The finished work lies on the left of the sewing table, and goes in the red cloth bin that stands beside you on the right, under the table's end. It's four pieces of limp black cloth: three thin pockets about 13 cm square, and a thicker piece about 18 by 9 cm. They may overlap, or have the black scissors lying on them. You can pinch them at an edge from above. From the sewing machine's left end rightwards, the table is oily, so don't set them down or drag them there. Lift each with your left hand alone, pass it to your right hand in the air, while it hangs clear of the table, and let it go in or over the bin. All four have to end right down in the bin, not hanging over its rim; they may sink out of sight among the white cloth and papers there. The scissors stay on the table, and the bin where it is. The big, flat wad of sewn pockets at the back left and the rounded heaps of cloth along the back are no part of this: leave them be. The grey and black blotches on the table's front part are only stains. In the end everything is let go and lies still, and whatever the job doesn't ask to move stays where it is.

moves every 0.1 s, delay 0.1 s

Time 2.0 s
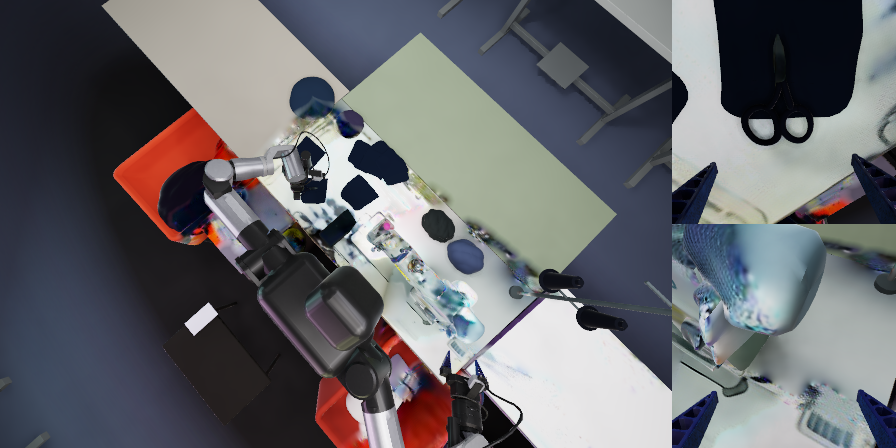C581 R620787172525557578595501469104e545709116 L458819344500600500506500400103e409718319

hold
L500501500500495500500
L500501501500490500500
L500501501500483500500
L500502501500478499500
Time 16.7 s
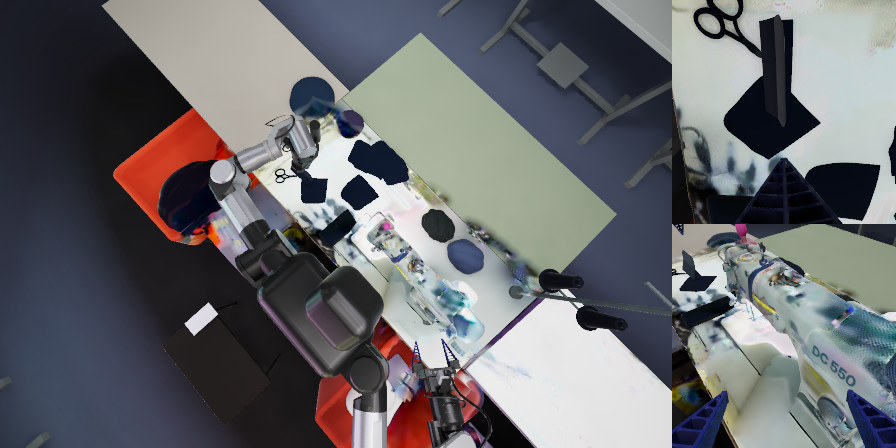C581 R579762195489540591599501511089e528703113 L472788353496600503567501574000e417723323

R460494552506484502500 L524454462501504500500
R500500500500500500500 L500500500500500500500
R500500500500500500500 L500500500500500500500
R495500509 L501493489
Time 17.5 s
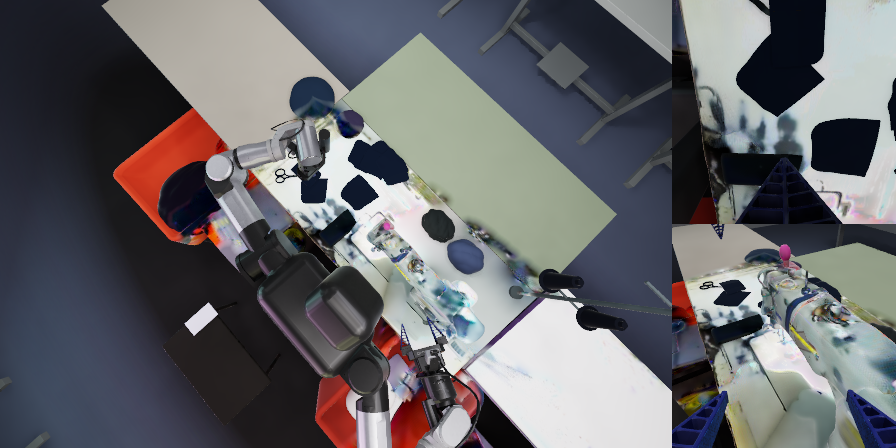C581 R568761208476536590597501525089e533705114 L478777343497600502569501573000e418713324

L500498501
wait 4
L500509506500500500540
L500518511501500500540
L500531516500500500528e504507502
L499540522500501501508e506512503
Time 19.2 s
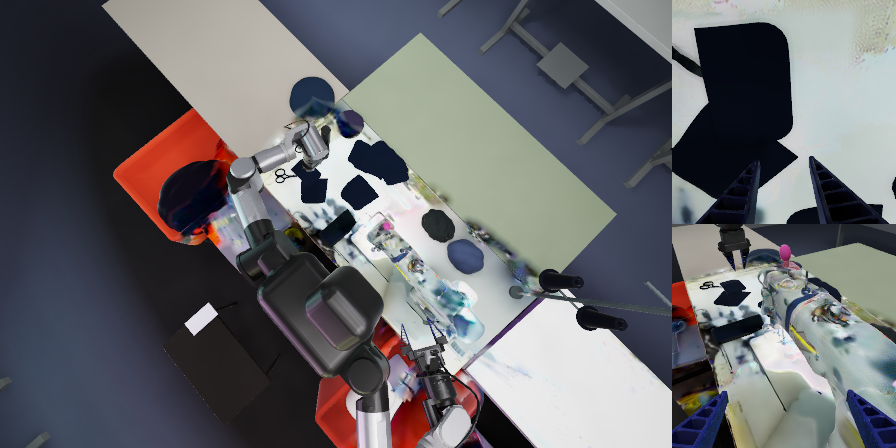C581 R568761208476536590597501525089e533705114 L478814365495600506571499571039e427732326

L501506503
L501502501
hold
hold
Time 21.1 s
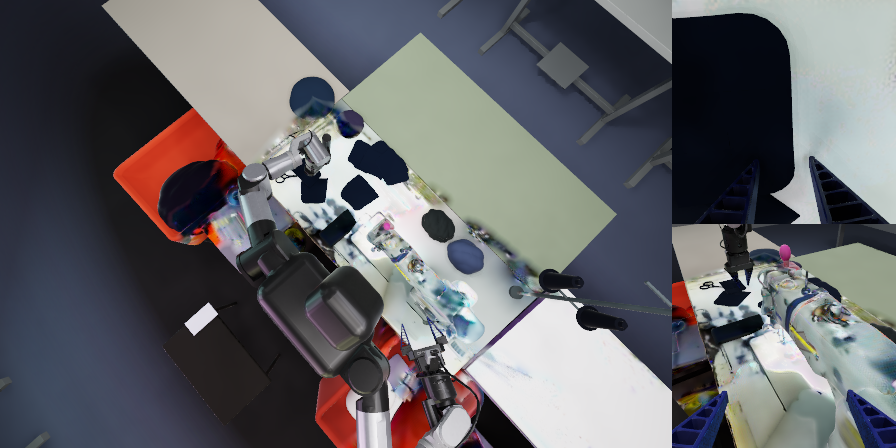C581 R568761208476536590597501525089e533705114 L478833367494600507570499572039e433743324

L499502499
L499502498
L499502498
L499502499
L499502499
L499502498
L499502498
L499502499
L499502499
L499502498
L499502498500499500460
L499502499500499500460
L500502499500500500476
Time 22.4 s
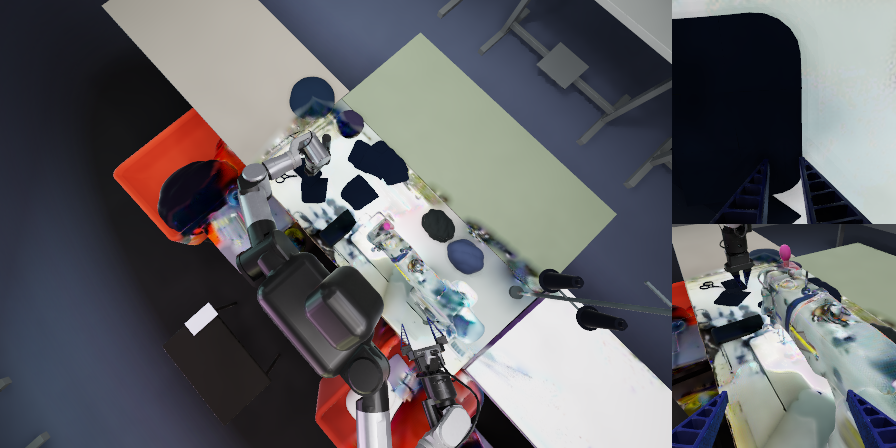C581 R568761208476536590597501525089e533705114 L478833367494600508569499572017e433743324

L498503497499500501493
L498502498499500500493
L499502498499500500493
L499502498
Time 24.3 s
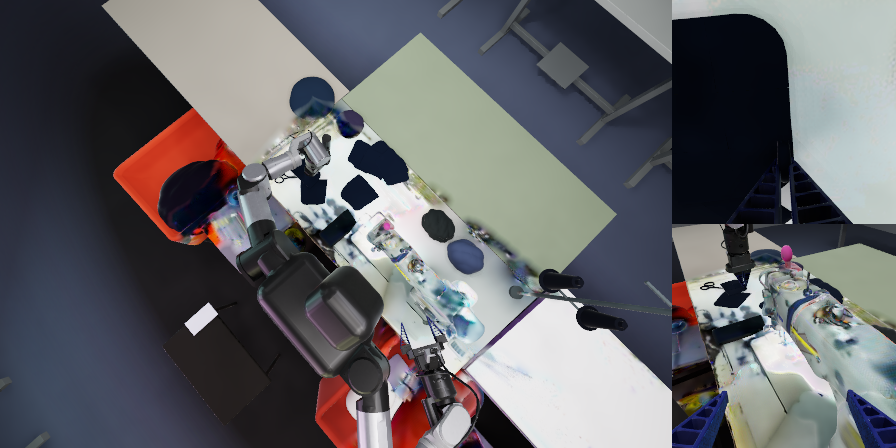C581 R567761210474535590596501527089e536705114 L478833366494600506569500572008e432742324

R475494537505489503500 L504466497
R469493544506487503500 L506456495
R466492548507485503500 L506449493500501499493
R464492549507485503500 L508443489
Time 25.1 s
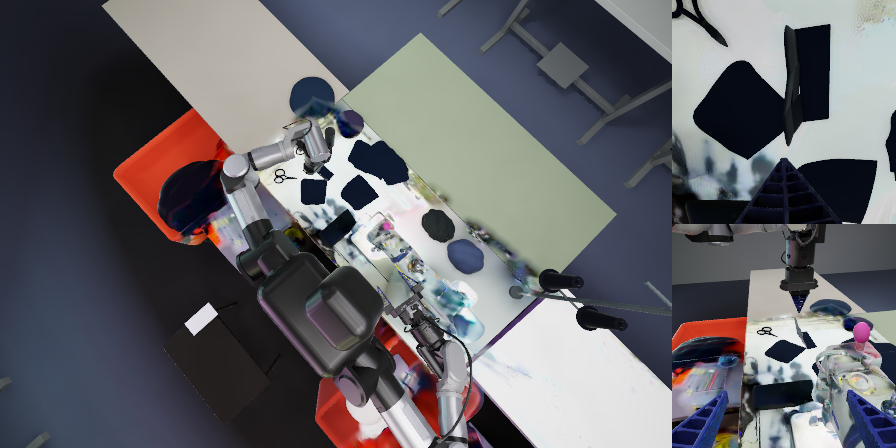C581 R544755245442515580581502558089e572707131 L481795354495600504570501572000e425724327

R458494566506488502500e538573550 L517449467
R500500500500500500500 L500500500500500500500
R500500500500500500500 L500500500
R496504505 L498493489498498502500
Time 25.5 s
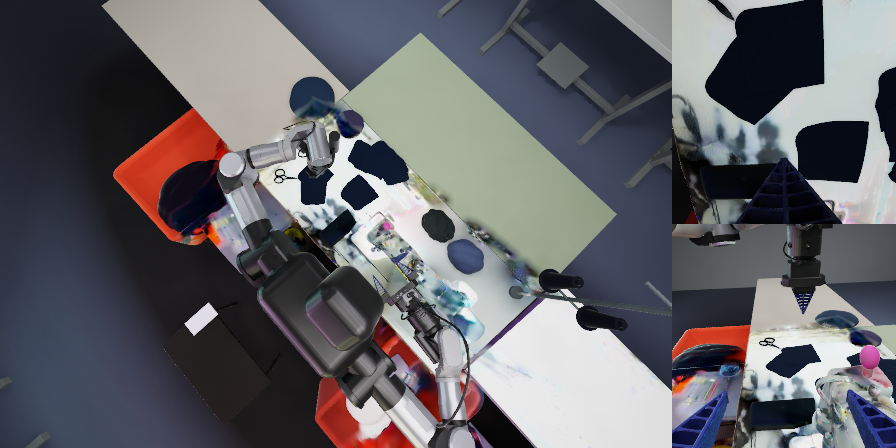C581 R541755253439513579579501561089e577717136 L485785347496600503571501571000e425719327

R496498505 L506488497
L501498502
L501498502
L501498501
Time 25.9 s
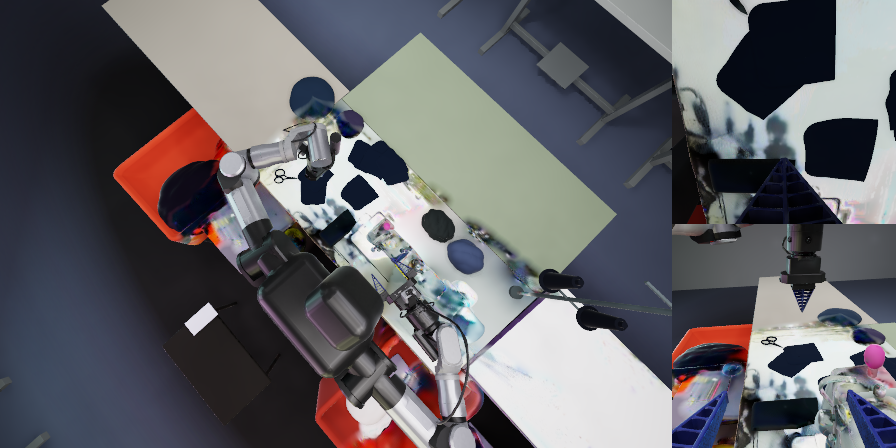C581 R540755254439513578579502561089e578718137 L485783345495600503571502571000e426719327

L501498501
L501499501
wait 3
L501507505502499501540
L503515510503499502540
L505527515504500504529
L507534521506500505509e518510505
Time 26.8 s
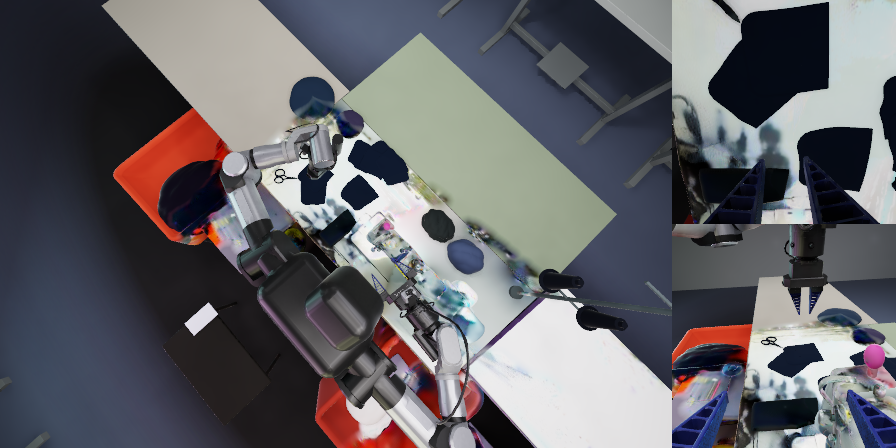C581 R540755255439512578579502561089e578718137 L486787348493599507570500571035e428722328

L508541523506500506500e523512505
L507544528507499508500
L507541523506499507500
L506536520505499506500
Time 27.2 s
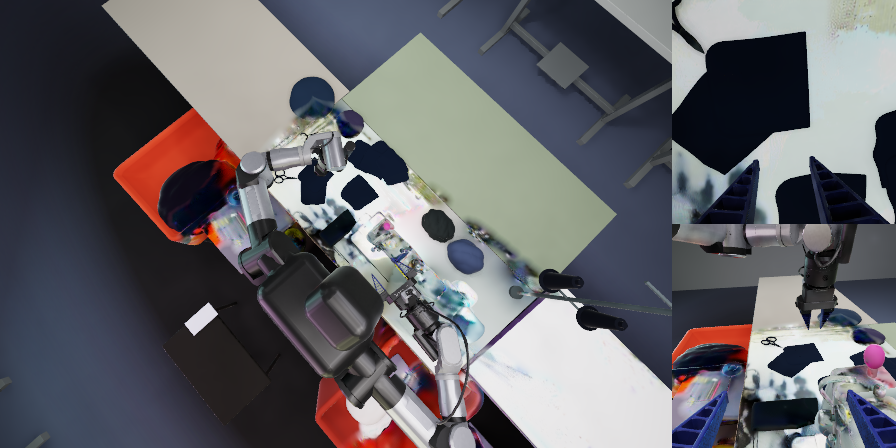C581 R540755255439512578579502561089e578718137 L489804359483597518570499572040e438729330

L504528517504499505500
L504523513503500504500
L502515510503500502500
L501511505e508499501
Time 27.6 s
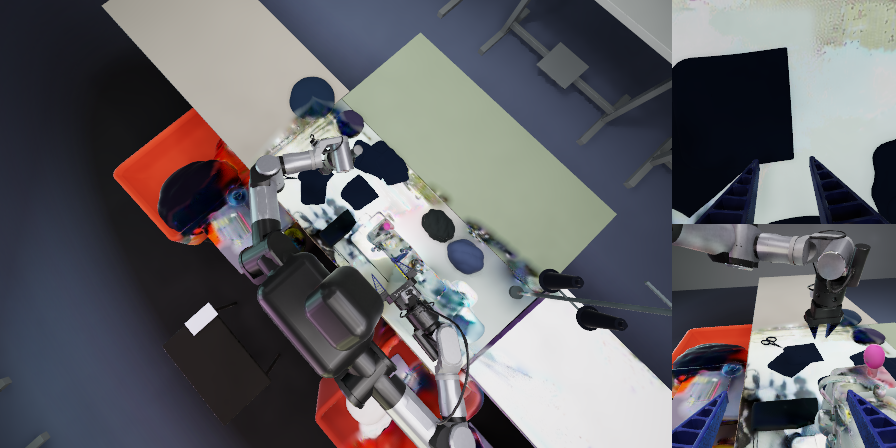C581 R540755255439512578579502561089e578718137 L491814366477594524569499572040e446735329

L500506503e505497501
L499501502
hold
hold
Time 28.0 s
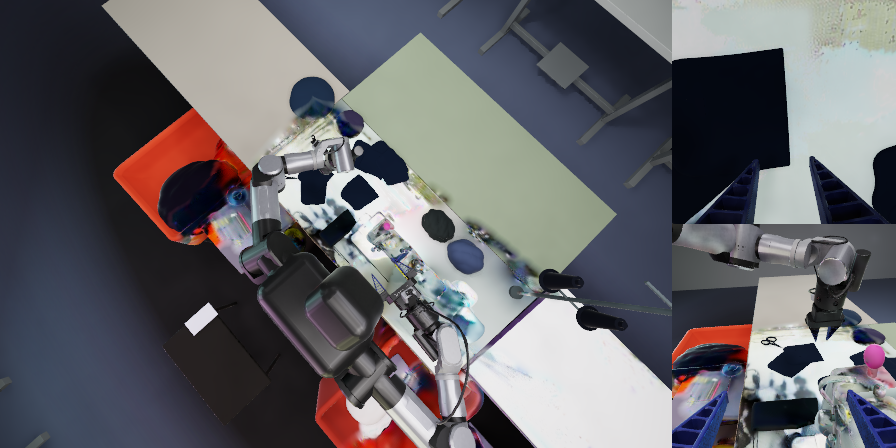C581 R540755255439512578579502561089e578718137 L491816367477594524569498572040e447736329

hold
L500508500
L499515500
L498528498500500501500
L497537498
L497532497
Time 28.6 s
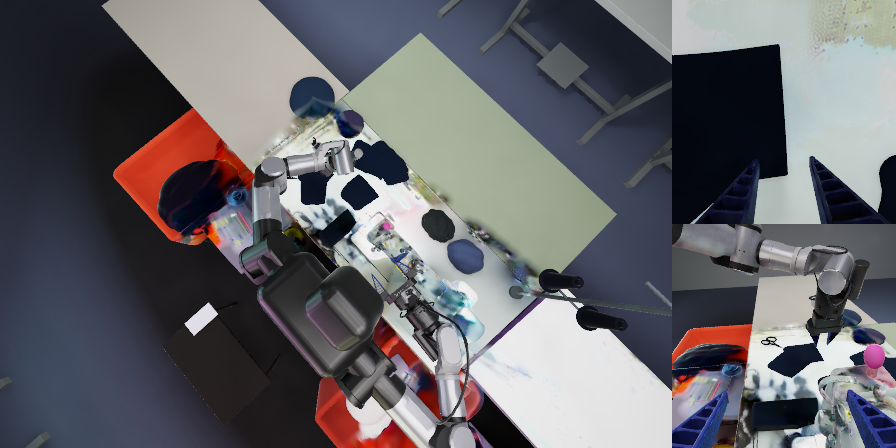C581 R540755255439512578579502561089e578718137 L492824368477594525569498572040e448738328

L497522499
L498514500
L498511498
L499508499
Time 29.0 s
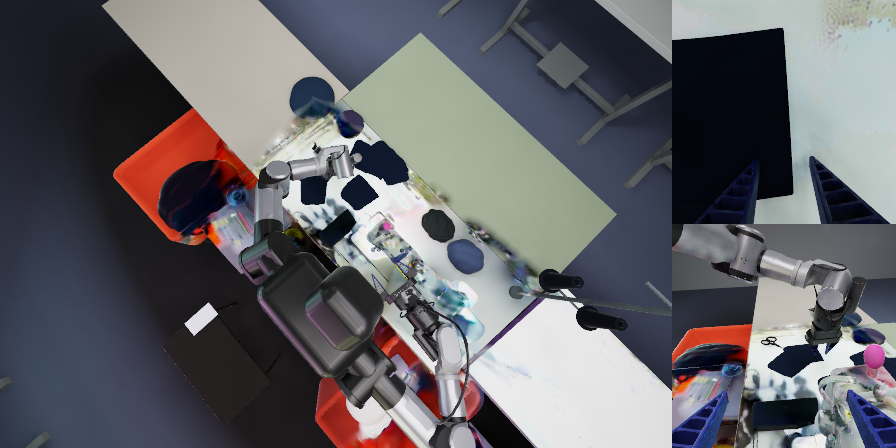C581 R540755255439512578579502561089e578718137 L491832368477594525569498572040e450743327

L499506499
L499503499
L499503498
L499503498
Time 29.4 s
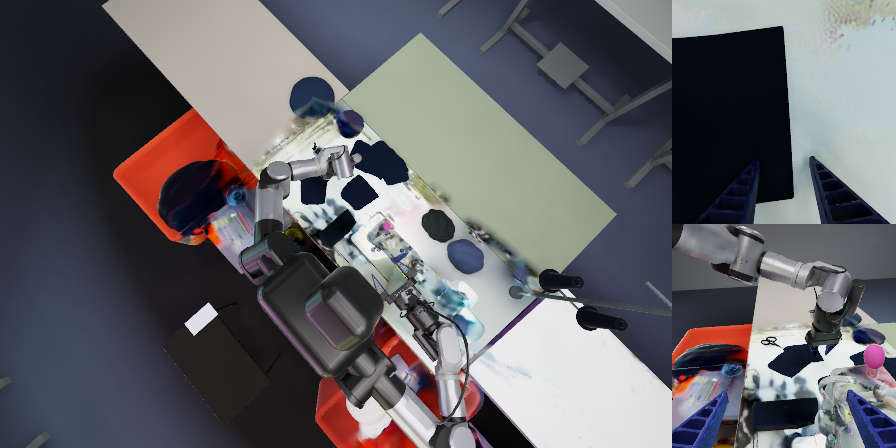C581 R540755255439512578579502561089e578718137 L491833368476594525569498572040e451743326

L499503498
L499503498
L499503498
L499503498
L499503498
L499503498
L499503498
L499503498
L499503498
L499503498
L499503498499500500460
L499503498499500500460
L500503498500500500475
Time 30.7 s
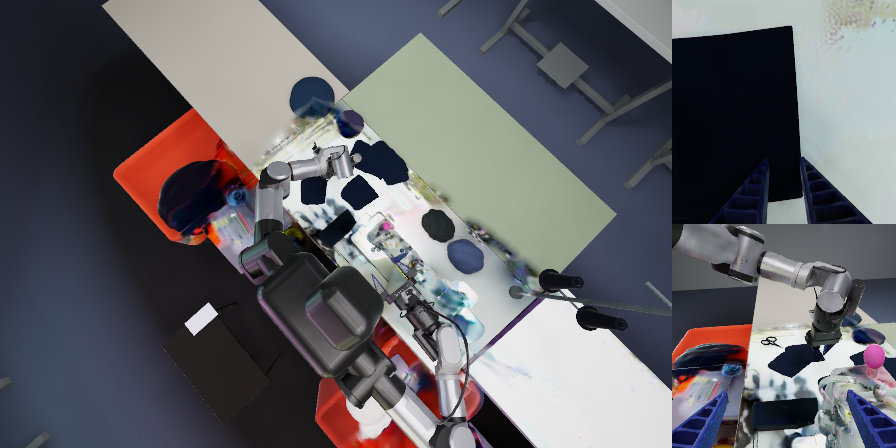C581 R540755255439512578579502561089e578718137 L491833368477594525569498572017e451743326

L498503497499500501492
L498503497499501501493
L499502497499500501493
L498502497
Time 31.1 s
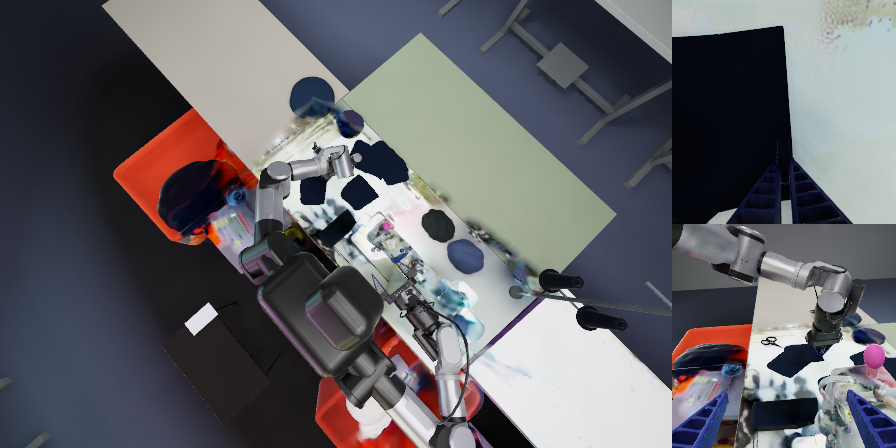C581 R540755255439512578579502561089e578718137 L491833368477594525569498572009e451743326

L498503497
L499503497
L499502497
L499502497
L499502497
L499502497
L499502497
L499502497
L499502497
L499502497
L499502497
L499502497
R495499507 L499495496
R491499514501499500500 L499489495499501500493
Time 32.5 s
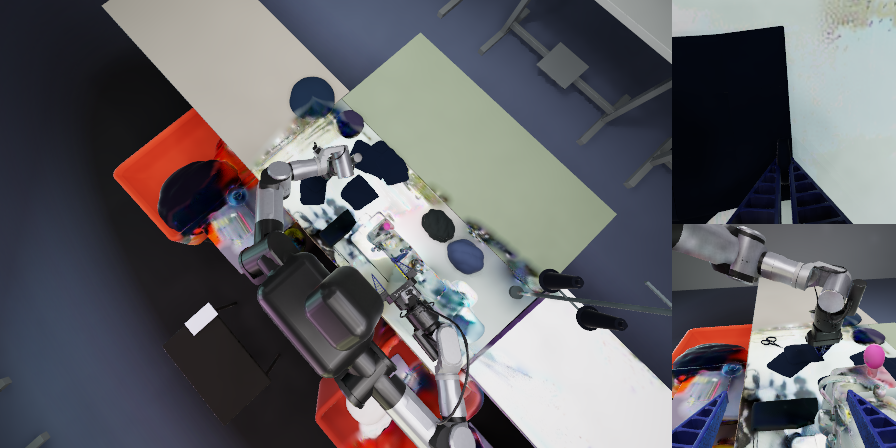C581 R540755255439513578579502561089e578719138 L491833368476594525569499572009e451743327

R482496524502497500500 L500476495499501499493
R478496531502497501500 L501466495
R476495532502496501500 L503454494499501497493
R477496531502496500500 L505445492499501496493
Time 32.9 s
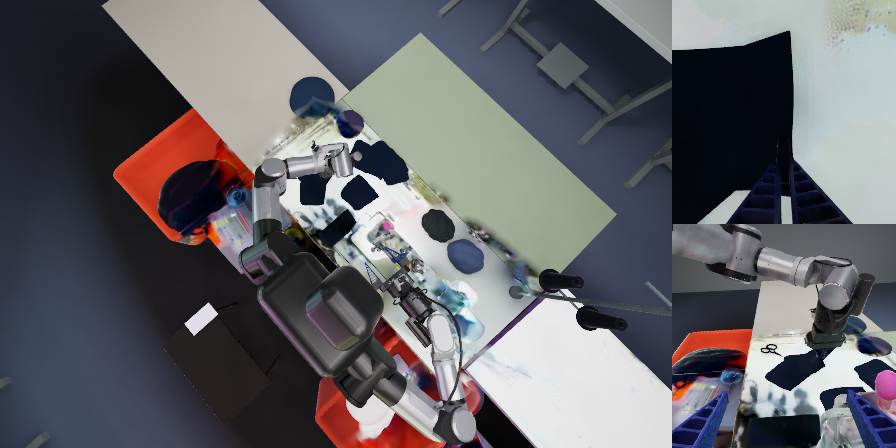C581 R533754266437511577577501564089e583727146 L490823365477595522570500572009e447738328

R483497526502497499500 L505439487499501497493
R486498521 L507437481498502497493
R491499514500499500500 L508438476498502496493
R493499509 L507440471497502495493
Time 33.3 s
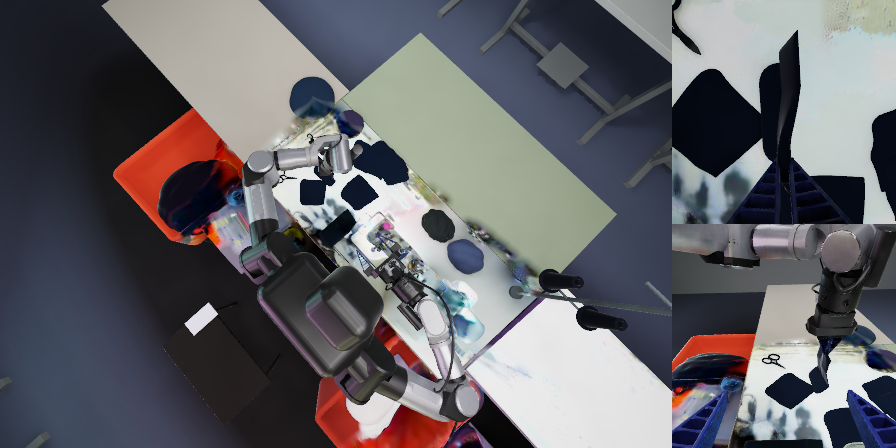C581 R525753276434509575575500566089e588731158 L491799357481596519570500571009e441726331

R498500505 L507443465497502495493
L508445463497502495493e493466500
L508448459497503495493e495465499
L507449460497502495493
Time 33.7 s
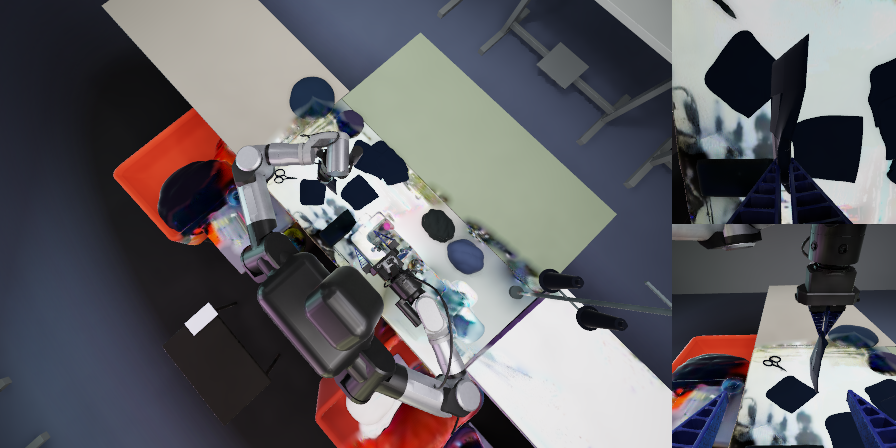C581 R524753278434509574575500567089e589732161 L494776341487598512571501570009e438715331

L507451458496502495493
L507450458497502494493
L507454462498502495493
L506459466498502496493
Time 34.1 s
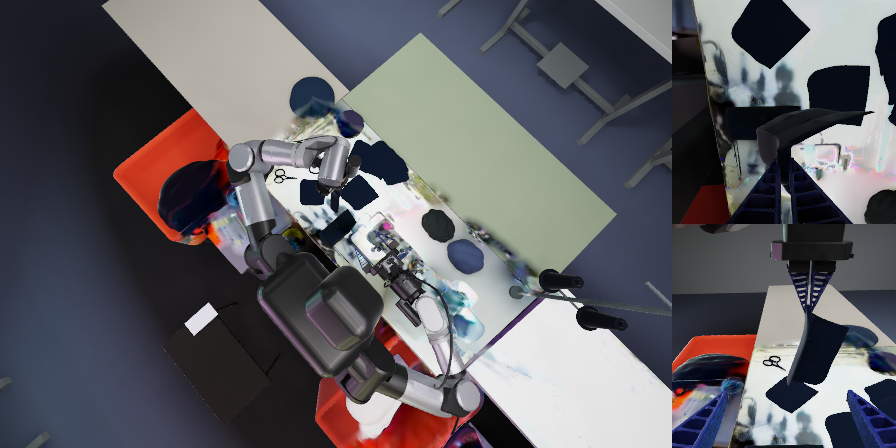C581 R524753278434509574575500567089e589732161 L497756322494600505573500569009e439704330

L504465472498502496493
L503470476499501496493
L503477482
L502483487500501498493
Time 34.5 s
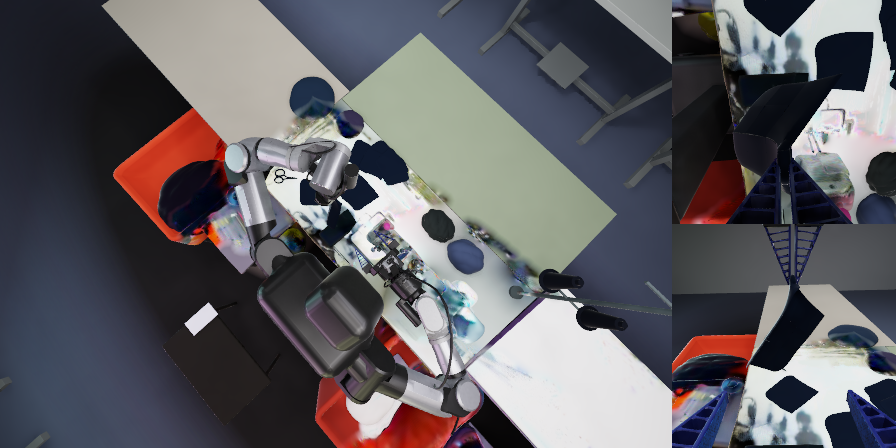C581 R524753278434509574575500567089e589732161 L498742310499600502574499567009e440695328

L501488491
L501491494
L501495497e497491496
Le496493497
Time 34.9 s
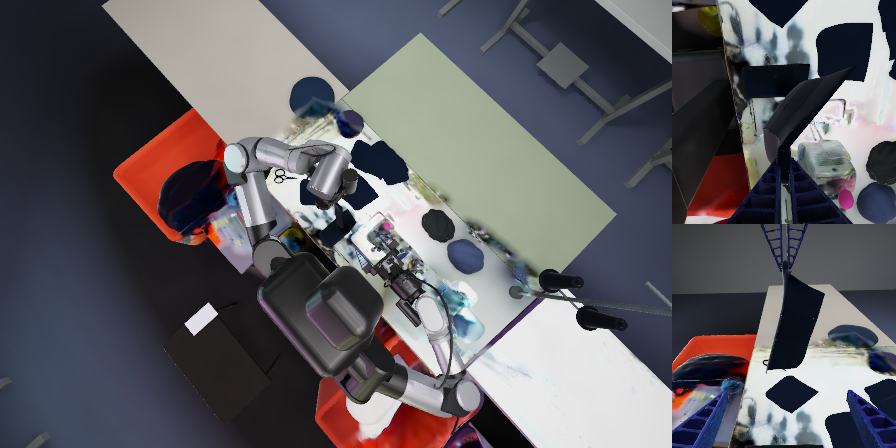C581 R524753278434509574575500567089e589732161 L499738306500600501574499567009e441692327

hold
hold
hold
hold
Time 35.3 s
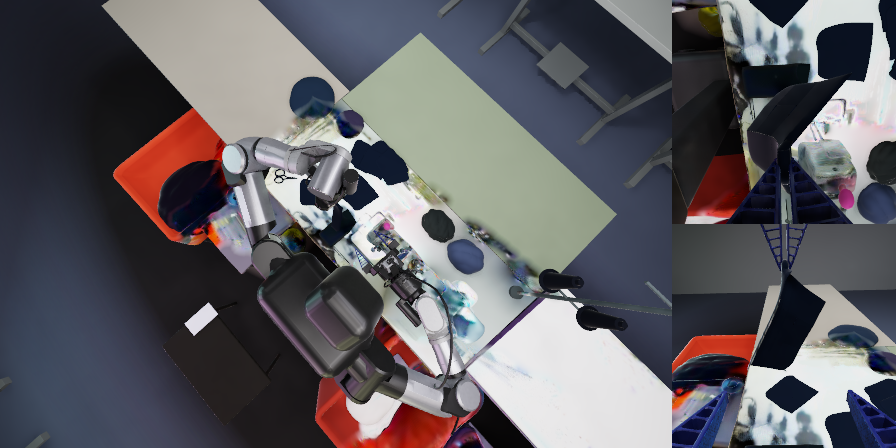C581 R524753278434509574575500567089e589732161 L499738306500600501574499567009e441690327

hold
hold
hold
hold
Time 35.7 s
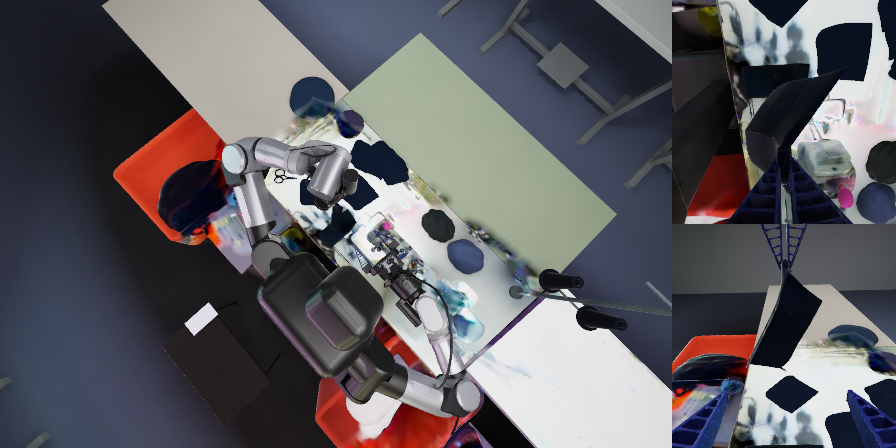C581 R524753278434509574575500567089e589732161 L499738306501600502574499567009e441690327

hold
hold
hold
hold
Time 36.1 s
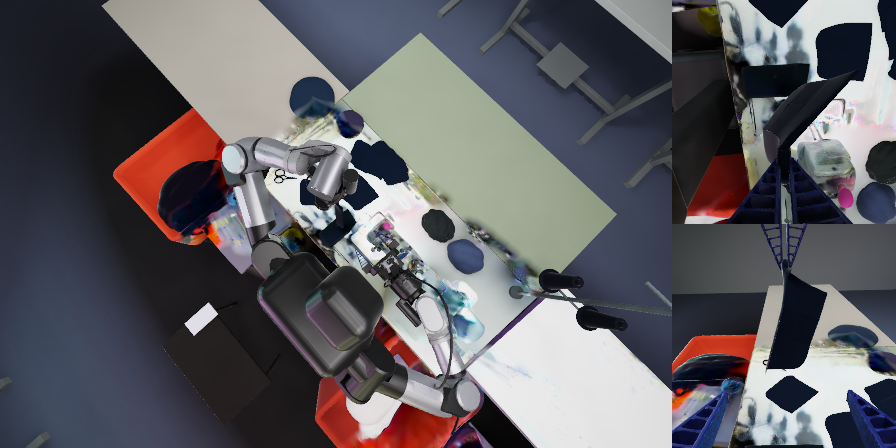C581 R524753278434509574575500567089e589732161 L499738306501600502574499567009e441690327

hold
hold
hold
hold
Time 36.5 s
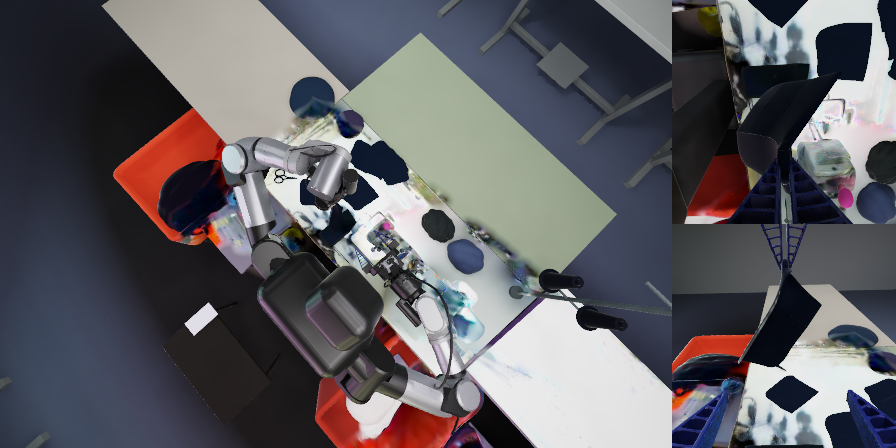C581 R524753278434509574575500567089e589732161 L499738306501600502574498567009e441690327

hold
hold
hold
hold
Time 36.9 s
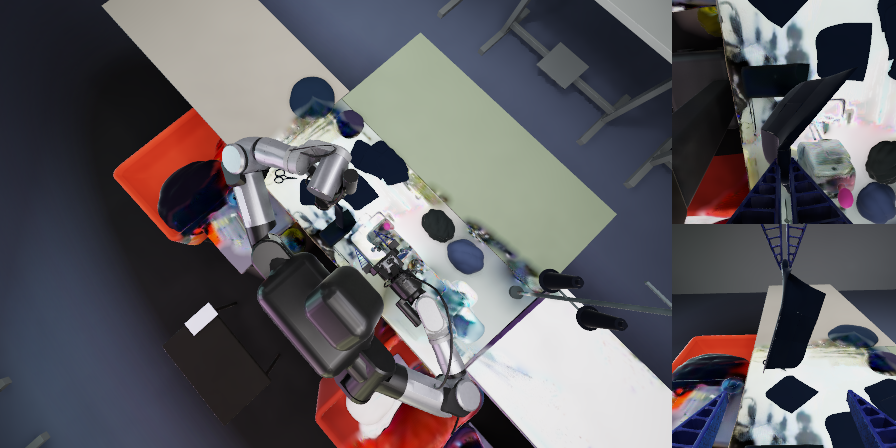C581 R524753278434509574575500567089e589732161 L499738306501600502574498567009e441690327

hold
hold
hold
hold
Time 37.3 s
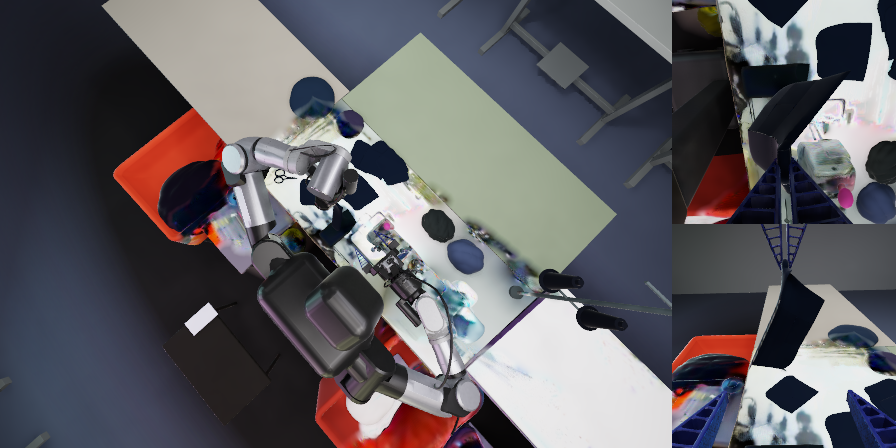C581 R524753278434509574575500567089e589732161 L499738306501600502574498567009e441690327

hold
hold
hold
hold
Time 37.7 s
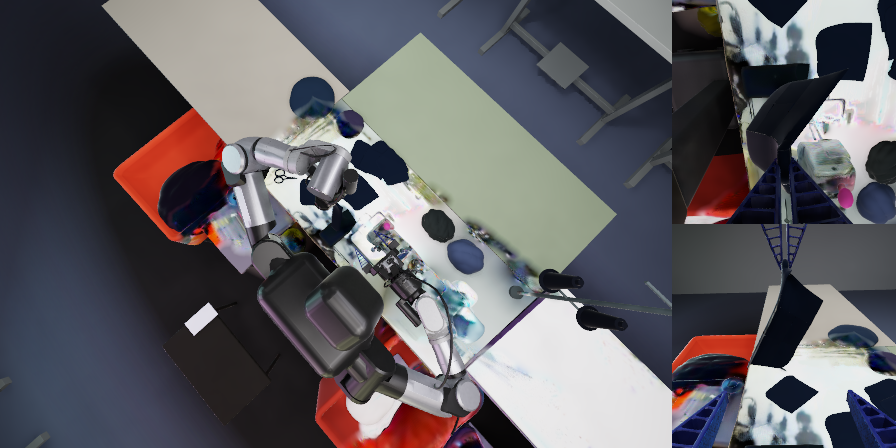C581 R524753278434509574575500567089e589732161 L499738306501600502574498567009e441690327

hold
hold
hold
hold
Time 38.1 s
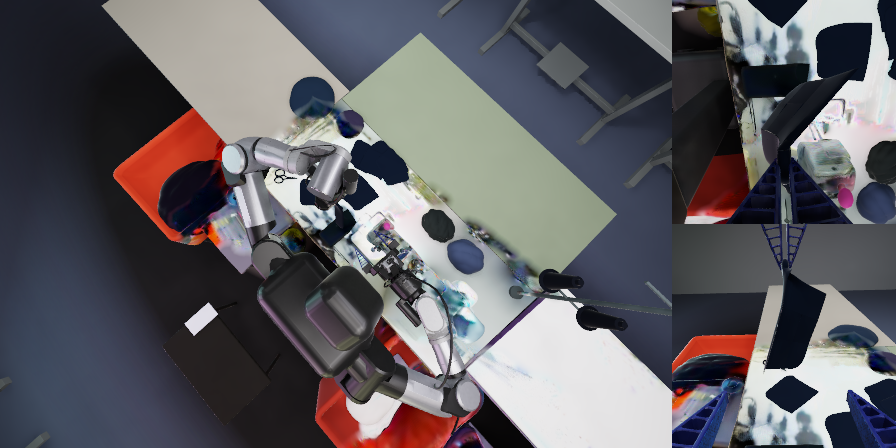C581 R524753278434509574575500567089e589732162 L499738306501600502574498567009e441690327

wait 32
R490500507497500504500
R481500514494500507500
R467500524492500510500
R457500533490501512500
R462501531493500508500
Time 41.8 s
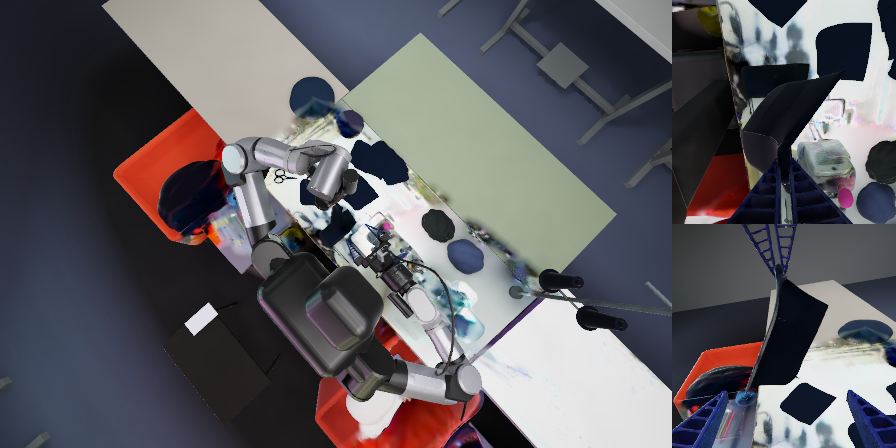C581 R515753286434508575575517564089e591732173 L499738306501600502574498567009e441690327

R472501526496499503500
R483501519497500502500
R488500513
R495501507
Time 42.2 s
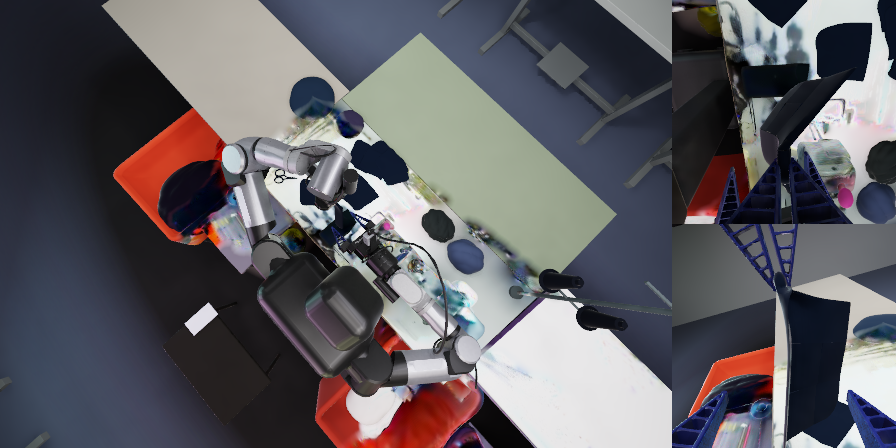C581 R504753296433509574573525563089e592730191 L499738306501600502574498567009e441690327

R498500502
hold
hold
hold
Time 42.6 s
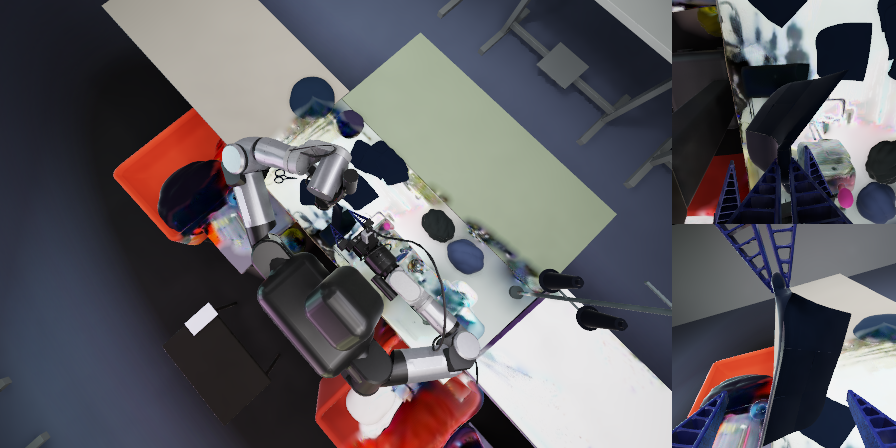C581 R503753297433509574573525563089e592730193 L499738306501600502574498567009e441690327

R500500500500500500460
R500500500500500500460
R500500500500500500460
R500500500500500500460
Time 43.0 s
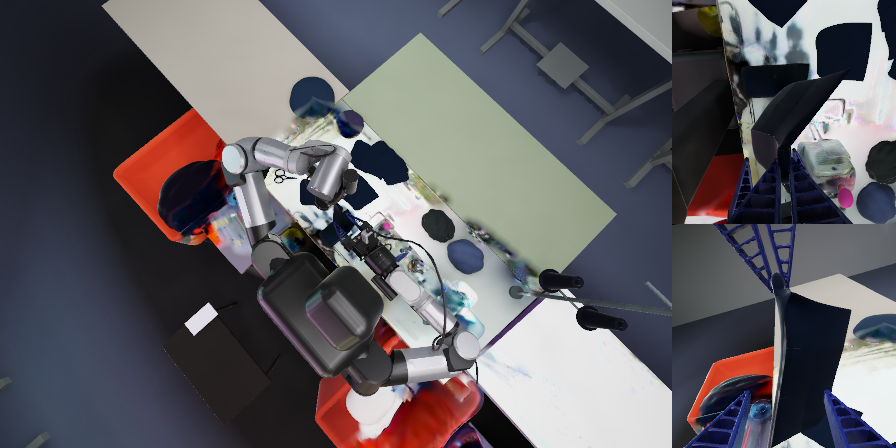C581 R503753297433509574573525563049e592729193 L499738306501600502574498567009e441690327

R500500500500500500460
R500500500500500500473
R500500500500500500492
R500500500500500500492
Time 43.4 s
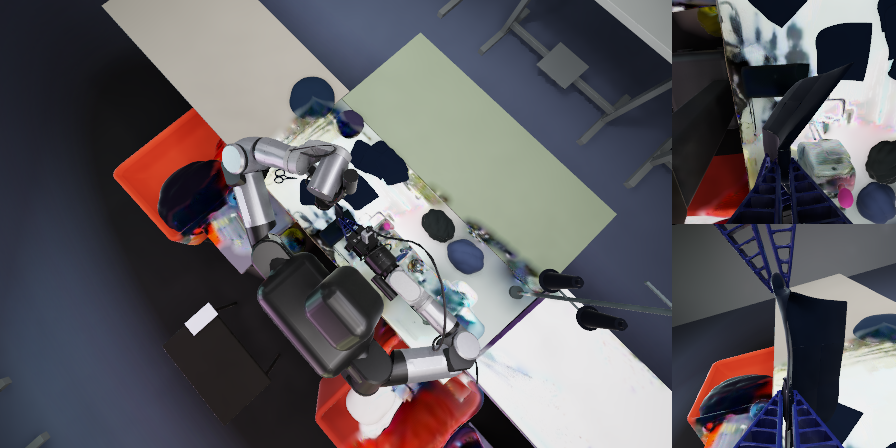C581 R503753297433509574573525563009e592729193 L499738306501600502574498567009e441690327

R500500500500500500492
hold
hold
hold
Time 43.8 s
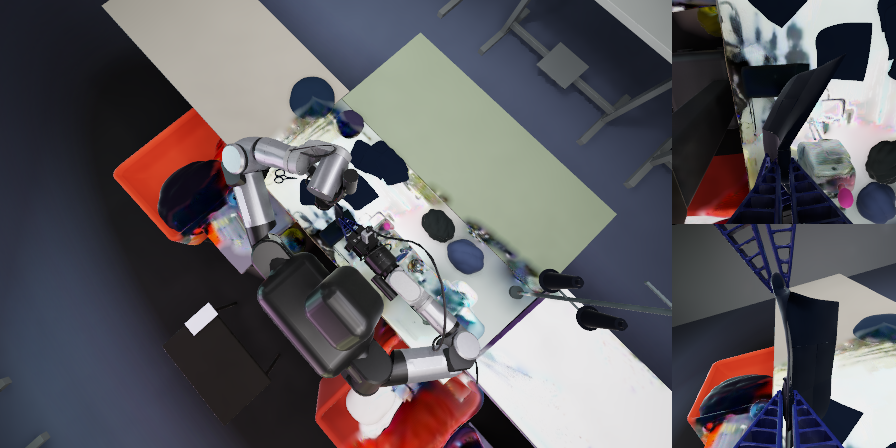C581 R503753297433509574573525563009e592729193 L499738306501600502574498567009e441690327

hold
L500500500499500500533
L500500500499500500533
L500501501500500500523
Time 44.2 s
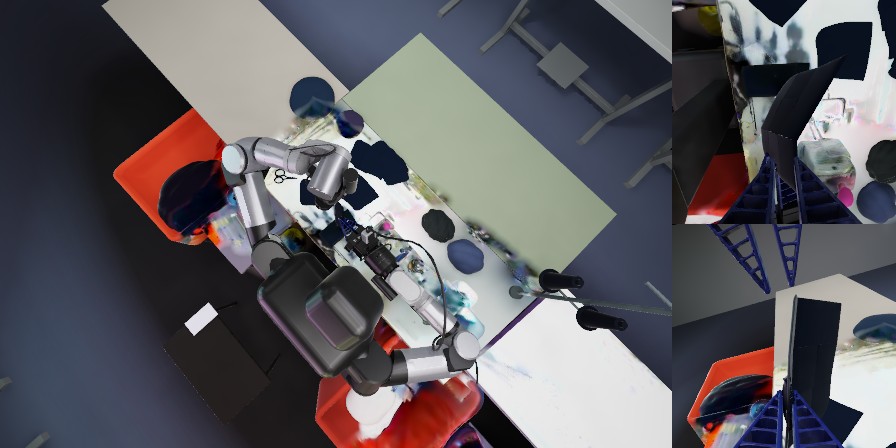C581 R503753297433509574573525563009e592729193 L499737306501600501574499567026e440690327

hold
hold
hold
hold
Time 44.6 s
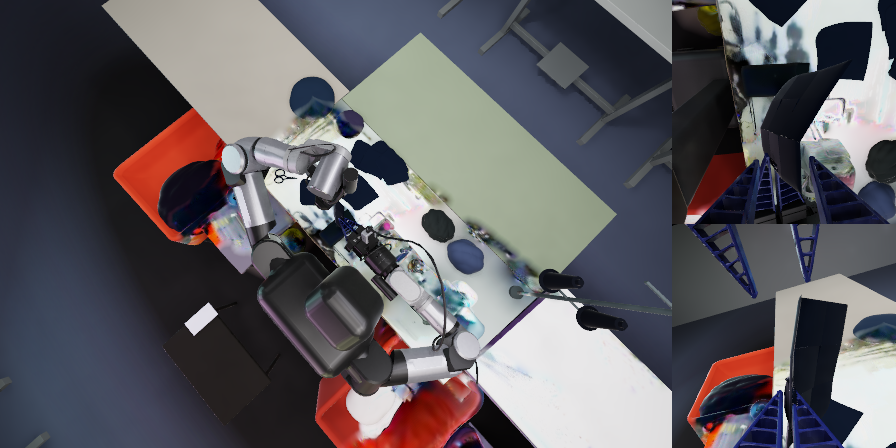C581 R503753297433509574573525563009e592730193 L499738307501600501574499567040e440690327

R504500495
R508500490501500499492
R513500484502500498492 L498510503501503500500
R516500479502500497492 L497519507501506500500e488499497
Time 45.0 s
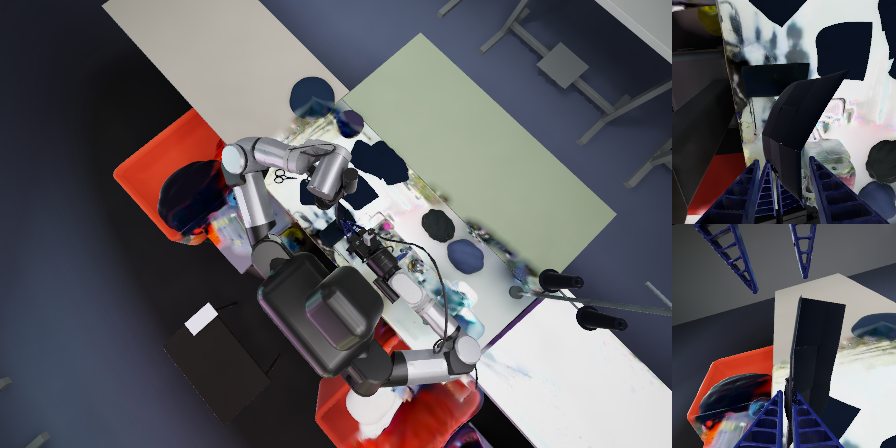C581 R506753294433509574573524563009e592730188 L499738307501600501575498566040e440690327

R522500472503500496492 L493533512502509502500e484501497
R526499466504499496492 L492542516504511502500
R532500460504499495492 L489552517504514502500
R535500457505500494492 L488556518504516503500
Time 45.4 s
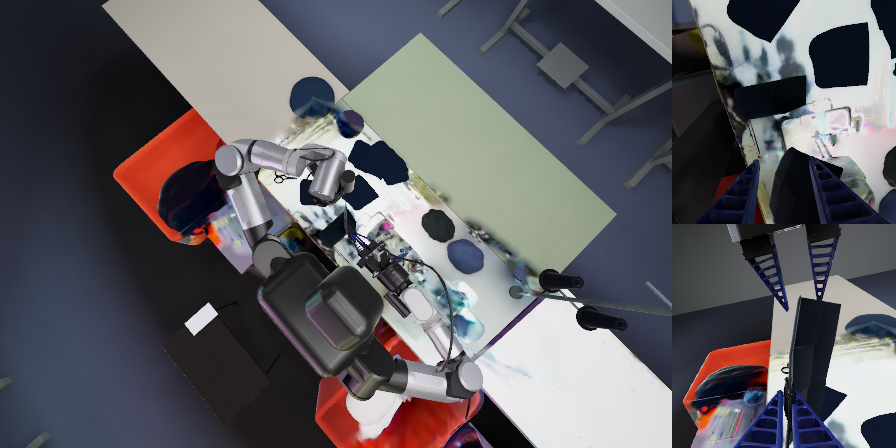C581 R515753281433510573574516565008e591730170 L497753313501600506584496553040e434692326

R536501455504501495492 L487558518503516503500
R536502455502502495492 L488558518503516503500
R536503455500504495492 L487559519504515503500
R534503454500505495492 L487559517503516503500
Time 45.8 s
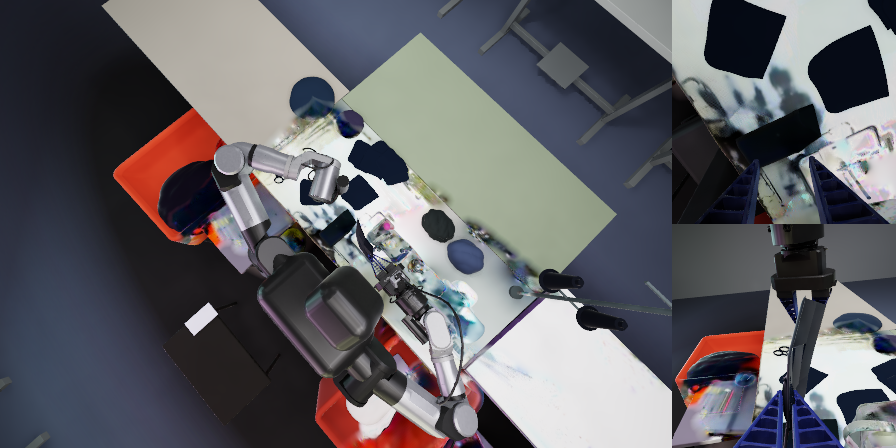C581 R531754262435511575576507565008e583725146 L494777322501599513595495530040e429698326

R533505452498507495492 L486559517503516503500
R533507452496509495492 L488558517503516503500
R532509448495510496492e449479459 L489552515503514503500e499527504
R537509440494513495492e432495451 L490546514502511502500e498527503
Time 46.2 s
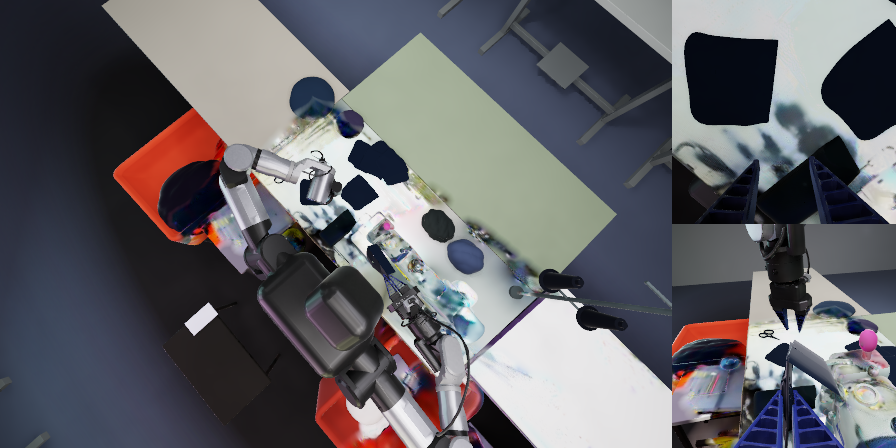C581 R542755248442516580581503558008e574709133 L490798330502598519600496508040e429704328

R544512432491517493492e419495451 L492537511501509501500
R546515430488519493492e417489461 L493530510502507501500
R537516436488519495492e429486477 L496520506501504501500
R527514445490517497492 L496514503500503501500
